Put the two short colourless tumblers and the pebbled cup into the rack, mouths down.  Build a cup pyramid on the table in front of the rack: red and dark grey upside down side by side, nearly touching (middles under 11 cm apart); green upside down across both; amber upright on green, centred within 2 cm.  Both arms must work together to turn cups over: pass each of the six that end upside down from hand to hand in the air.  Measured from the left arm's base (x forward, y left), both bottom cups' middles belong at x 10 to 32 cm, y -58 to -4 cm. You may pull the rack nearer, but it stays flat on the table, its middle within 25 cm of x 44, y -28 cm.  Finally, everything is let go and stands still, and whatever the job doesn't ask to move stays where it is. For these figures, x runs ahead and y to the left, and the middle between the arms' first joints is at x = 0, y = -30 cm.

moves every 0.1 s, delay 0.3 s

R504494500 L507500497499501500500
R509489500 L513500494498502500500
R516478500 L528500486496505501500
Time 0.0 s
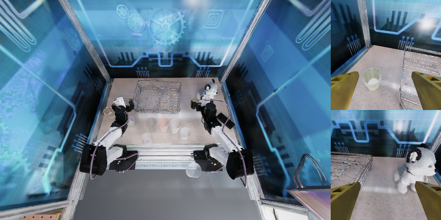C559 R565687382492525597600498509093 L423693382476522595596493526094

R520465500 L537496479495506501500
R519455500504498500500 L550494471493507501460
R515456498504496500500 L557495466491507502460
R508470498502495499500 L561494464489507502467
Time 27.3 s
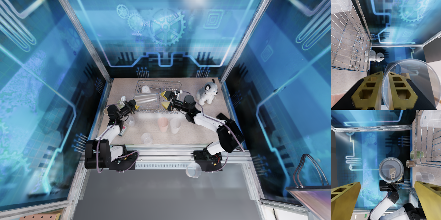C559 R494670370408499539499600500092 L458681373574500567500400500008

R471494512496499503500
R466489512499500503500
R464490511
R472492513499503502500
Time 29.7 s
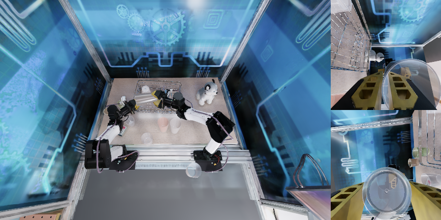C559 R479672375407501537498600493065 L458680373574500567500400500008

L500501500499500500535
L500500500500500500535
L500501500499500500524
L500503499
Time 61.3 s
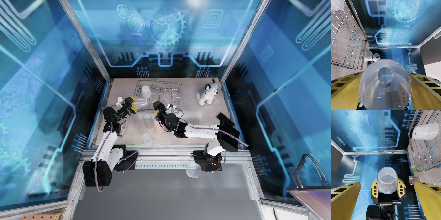C559 R481670357439500579499600500091 L457670365571499571500400499071

R469487514501501503500
R469487515501501504500
R475489512501501503500
R479491510
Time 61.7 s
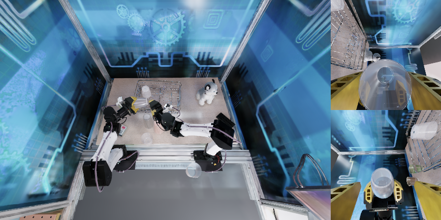C559 R474673361440502580501600499091 L457670365571499571500400499071

R488491506
R492491504
R496491502
R497492502
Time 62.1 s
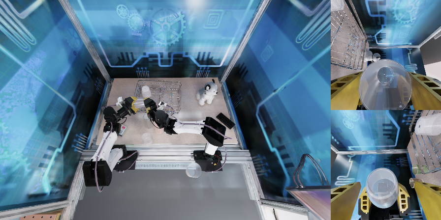C559 R467672364440501580500600499091 L457670365571499571500400499071

R498492501
R498492501
R498494501
R499498500
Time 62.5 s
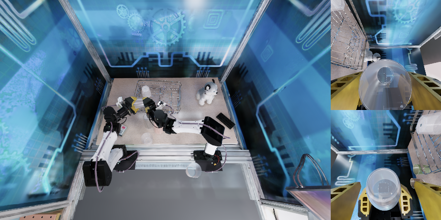C559 R466671364440500580500600499091 L457670365571499571500400499071

hold
R499503499
R499502499
hold
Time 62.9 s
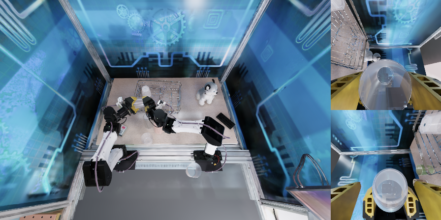C559 R466669365441499581498600500091 L457670365571499571500400500071

hold
hold
hold
hold
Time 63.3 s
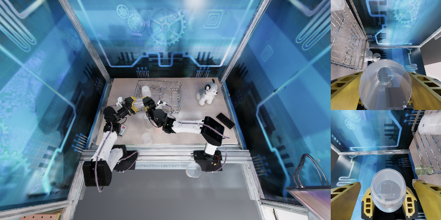C559 R466670365441500581499600500091 L457670365571499571500400500071

R500499500500500500460
R500499500500500500460
R500499500500500500460
R500498500501500501460
R500498500501500501460
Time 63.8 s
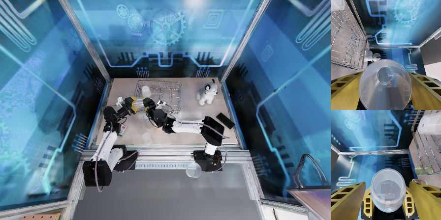C559 R466670365441500581499600499061 L457670365571499571499400500071

R500498500501500501460
R500498500 L500500500500500500523
R500498500 L500500500500500500523
R500498500 L500500500500500500520
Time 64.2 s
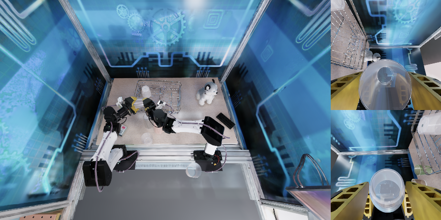C559 R466670365441500581499600499061 L457670365571499571499400500071

R500497500
R501497500
R500497500
R502497500 L495500498
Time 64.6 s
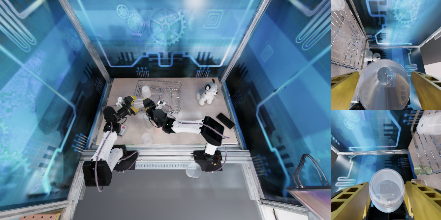C559 R466671365441500581499600499061 L457670365571499571499400500092

R503499500 L489500495
R505501502501499498490 L482502489499500502500
R506502502502498497490 L478503483499501504500
R506505506506495492490 L483508473499503511500
R506508510509492488490 L490514467499505517500
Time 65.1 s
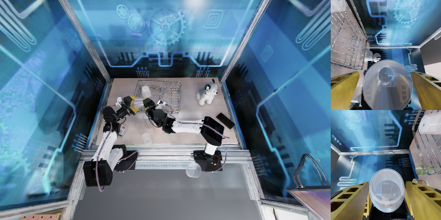C559 R466670365441499581498600500061 L454671365570500572499400501092

R500513513515487482490 L505522462498507525460
R493516513518483477490 L516523460497508531460
R485520512522479473490 L525529459496508536468
R480524511523477470490 L527536459495506540488
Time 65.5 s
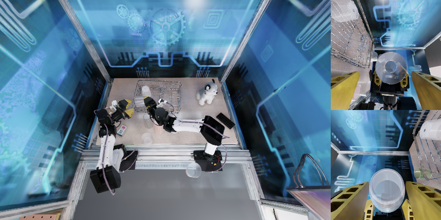C559 R468670370440498580506600507061 L448675358568510572512401503074

R478521511525475470490 L523543461494503543494
R477512511526474471490 L515542465495499544500
R478510510526474471490 L508538470498495545500
R478515509525474469490 L502535476500492545500
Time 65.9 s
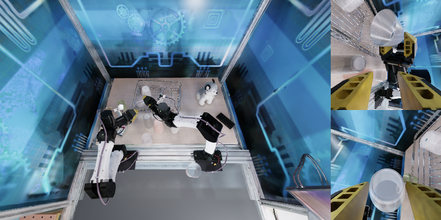C559 R466678377428502569529592528061 L461682343571535561544410500043

R479523509524474468490 L497531483502488545500
R480529509523475466490 L496529489504485544500
R482532509523475466490 L497525491506484542500
R484533509522475466490 L500521490507486539500
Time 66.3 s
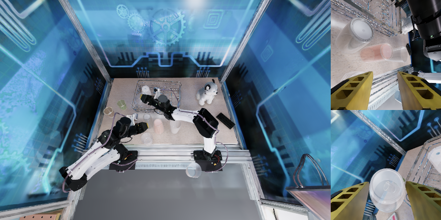C559 R460679385416507554543568560061 L474698325554570546581442493043

R486533509522475466490 L501513491508488533500
R488534509521476466490 L501509491507491528500
R490536507519477467490 L497503495507493520500
R492537505517478468490 L495497498506494515500
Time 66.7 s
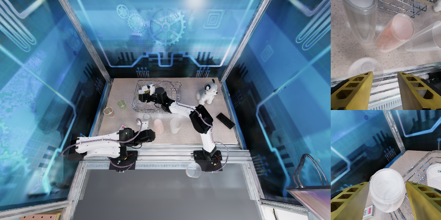C559 R455683392411518542546540579061 L478709318521586547598479495043

R496535501512481473490 L492494502506495510500
R500534498508484477490 L491492504506496507500
R504529494503488483490 L490491506506497505500
R504524493500491488490 L491490506505498504500
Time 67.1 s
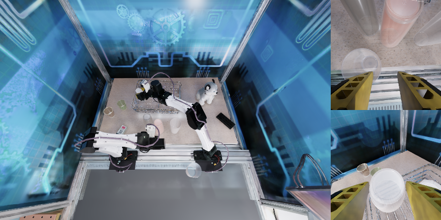C559 R450687398412533534539508592061 L481712315506588548600495498043

R504518492498494492490 L492490506505498504500
R503513493497495495490 L492490506505499504500
R503510494496496497490 L493492506505499504500
R503509495496496497490 L493496504503500503500
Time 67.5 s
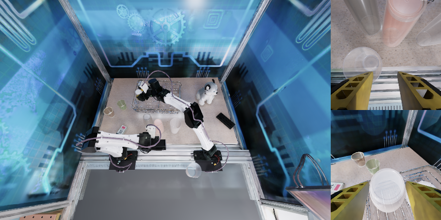C559 R450692398415542531533497594061 L480712315504587549600496500043

R502507495496497498490 L495498502502500502500
R501505497497498499490 L498499501
R501504498 L499500500
R500502499
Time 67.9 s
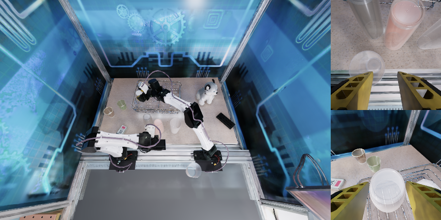C559 R451693398415545528531498595061 L479710316501585552600498500043

hold
hold
hold
R502506502 L501503500
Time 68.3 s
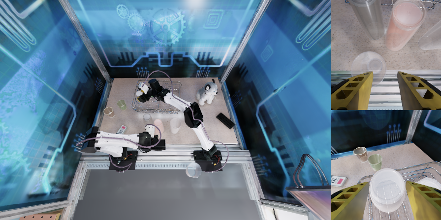C559 R451694397415546526529500596061 L478710316501585552600499500043

R503512504499500501490 L501506500
R504528507 L500513502
R504544509498500502490 L500520504
R502556509 L500528507
R500558509 L502531510
R497542507 L504529512
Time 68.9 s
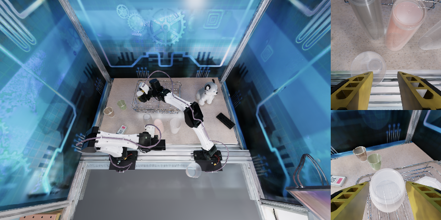C559 R452699399415546526529501596061 L478712316500585552600499500043

R496525505504500504490 L506526511
R496508504504500504490 L507519508
R496500503504500504490 L506515506
R497500502503500503490 L504511504
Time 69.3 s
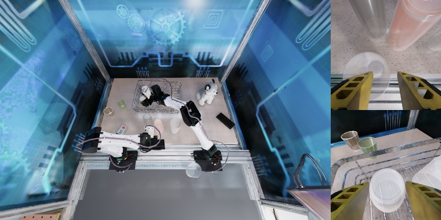C559 R453718401416549524530504595061 L477719319500585552600499502043

R498502501502500503490 L502510503
R499503500 L501509503
R499503500 L499509503
R499503499 L499509502
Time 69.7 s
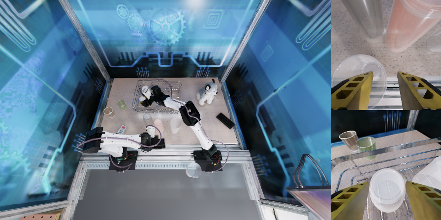C559 R453717401415546525530503595061 L479721320502585553600497501043

R500505499 L498509502
R500504499501500500517 L499507501499501502460
R500502500501500500517 L500504501499500501460
R500500500501500500515 L501502500499500500480
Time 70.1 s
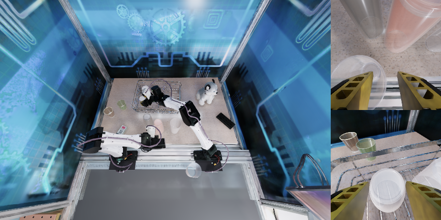C559 R452717401414545525529502596061 L479722320502585553600498500043

L501499500500500500492
R501502499 L501499500500499499492
L501499500500499500492
hold
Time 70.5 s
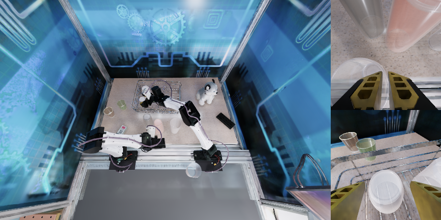C559 R452718402414544526529501596076 L478723320501585552600500499009

L502499500
L502499500
L502499500
L502499500
L502499500
L502499500
L502499500
L502499500
R502496499 L502496500
R504492498 L502492500
R508482497 L502480500500499498492
R511470496 L502468500501499496492
R514454497500501502500 L503447500501498492492
R514437498501501504500 L500431499502497489492
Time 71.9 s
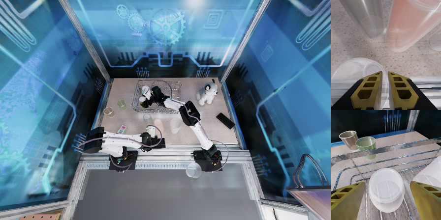C559 R453720401415546525529502596076 L478722320500585552600500499009

R515428499499502509500 L496416500502496486492
R516429499494503511500 L491412500503495485492
R525438498486506515500 L485417508503495483492
R533446497479508518500 L481423517504494481492
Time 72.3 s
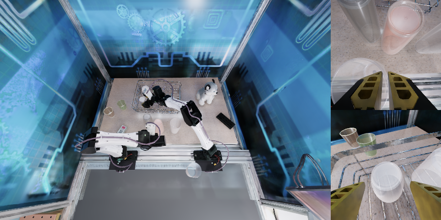C559 R457714400416548525530504595076 L482705321509584553599489500009

R542453497474510522500 L477435534505493477492
R545450500473511527500 L478443545506494474492
R539447501473512530516 L482453557507497470492
R532444501474512531516 L492456564509501465492
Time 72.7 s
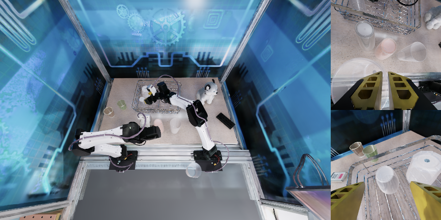C559 R467706400414544524537525589076 L478682327521579557595469507009

R517443501475511532509 L501463569511505463492
R508443500475511532500 L510465571514509461492
R502444500475511532500 L516467573517511458492
R502445501475512532500 L518467576520511457492
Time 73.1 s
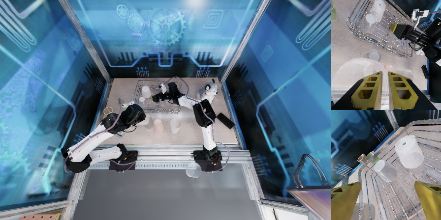C559 R481704401410534526542560568091 L463675349527571565581447525008

R502444503475512532500 L516471579523510457493
R503443504475513531500 L513471580525508456493
R504444505476514530500 L511468576526506457493
R504447504476515529500 L508462572527504459493
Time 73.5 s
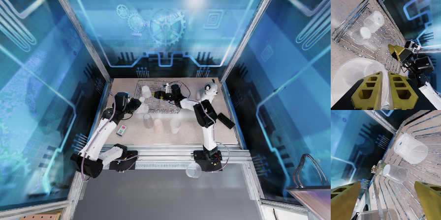C559 R481701400407521530532586540091 L458680373543557569558423527008

R505449505481514526500 L508453558527504465493
R504450505485513523500 L507448546526504471493
R502452503492509519500 L509445527524505479493
R501455502497507515500 L510448514521506485493
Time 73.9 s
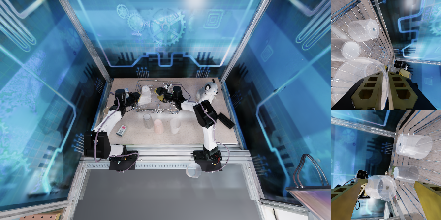C559 R483697402408512538516598508091 L456689396554536576527407525008

R502458501502505511500 L510453504518506490493
R502461500504504509500 L509459501515506493493
R501462499506504508500 L508466499512506495493
R501462499506503507500 L508470499511506495493
